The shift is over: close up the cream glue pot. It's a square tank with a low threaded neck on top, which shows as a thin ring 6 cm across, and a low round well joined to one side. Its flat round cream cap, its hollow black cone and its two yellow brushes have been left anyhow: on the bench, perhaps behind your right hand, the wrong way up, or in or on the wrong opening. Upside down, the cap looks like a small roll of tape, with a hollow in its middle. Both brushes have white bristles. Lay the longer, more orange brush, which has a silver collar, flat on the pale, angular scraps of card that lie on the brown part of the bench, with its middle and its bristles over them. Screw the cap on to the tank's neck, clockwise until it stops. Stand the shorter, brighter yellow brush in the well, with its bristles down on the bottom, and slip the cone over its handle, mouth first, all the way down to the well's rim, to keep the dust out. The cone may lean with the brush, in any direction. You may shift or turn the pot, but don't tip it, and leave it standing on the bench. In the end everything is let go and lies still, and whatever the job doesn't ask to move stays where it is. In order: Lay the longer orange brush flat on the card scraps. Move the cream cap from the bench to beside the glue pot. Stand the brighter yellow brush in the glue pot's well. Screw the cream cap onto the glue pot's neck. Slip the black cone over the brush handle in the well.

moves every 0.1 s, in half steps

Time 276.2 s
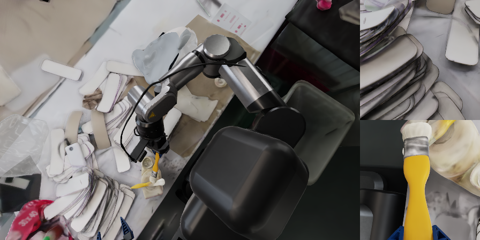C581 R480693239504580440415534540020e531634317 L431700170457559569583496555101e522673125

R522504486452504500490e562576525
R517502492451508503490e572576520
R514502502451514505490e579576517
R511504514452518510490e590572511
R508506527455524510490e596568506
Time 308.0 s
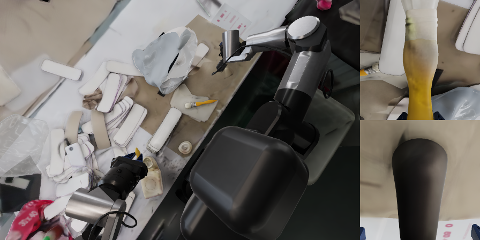C581 R573731379527586542416500555076e597626326 L462680242511591540403501526018e444620147

L501496502
hold
hold
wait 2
L495516504e496510505
L488554507e495530506
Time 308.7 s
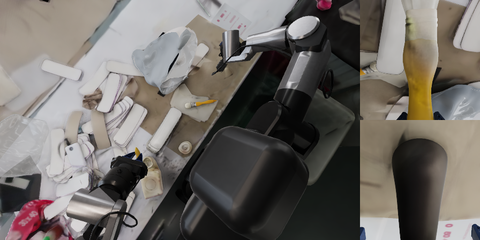C581 R573731379527586542416500555076e597626326 L462680242510591541403499526018e444621147

L486602508499498498490e495556509
L494636502e499574508
L509646493e505580504
L522628486498502497490e510570500
L523584487e508546501
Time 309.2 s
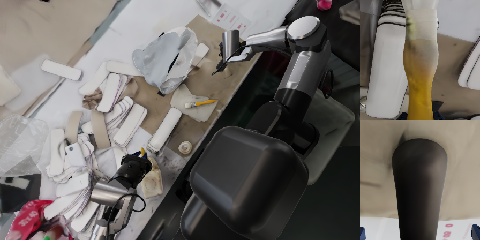C581 R573731379527586542416500555076e597626326 L461712242511591541403500526018e445637148

L512536496e504520502
L503508500
hold
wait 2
L499512498
L499524496
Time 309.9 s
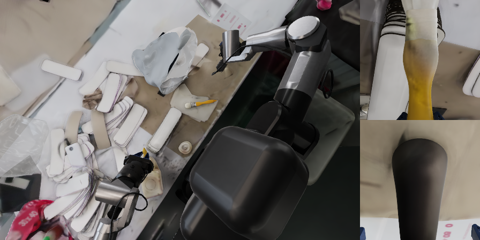C581 R573731379527586542416500555076e597626326 L462715242511591541403500526018e446640148

L502532493500502497490
L502522496
L501520494
L501524494
L499528493
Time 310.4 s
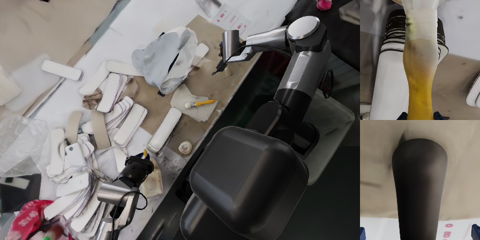C581 R573731379527586542416500555076e597626326 L462722241512590541404501527018e447643147

L499526493
L501516494
L502516496
L500516497
L499518496
